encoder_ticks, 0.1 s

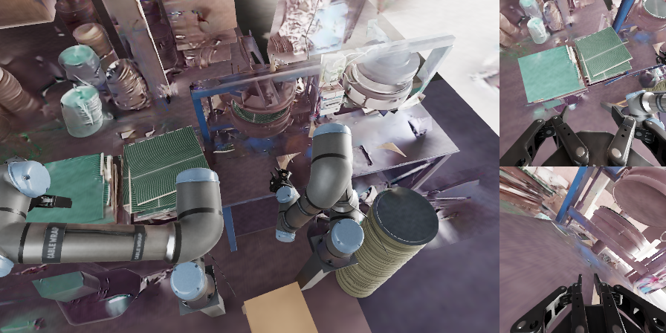R joints -24 -111 -147 -135 -34 168, 453 -174 35, 95 9 -29, 26 -75 61, 28. L joints -6 -76 -77 -121 72 102, 247 608 515, 30 -10 -95, -30 -95 0, 88. Camera -231 138 1261, 52 -13 -85, -26 -97 0
1772,788,379,516,1661,3956,28,1980,1189,1172,666,2870,3204,88

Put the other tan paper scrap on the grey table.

1537,791,526,294,1401,4106,28,1980,1189,1172,666,2870,3204,87
